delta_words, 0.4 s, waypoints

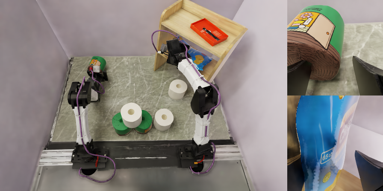R 275 710 721, 38 52 76, 20 -85 48, 83. L -299 919 745, 3 -3 100, 100 0 -3, 75. Camera 976, 2 86 51, 100 -2 0

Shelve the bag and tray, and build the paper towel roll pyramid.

R left 23 up 8 near 55 tipnear 8 ccw 9 tipleft 4 open 1 L right 0 open 1
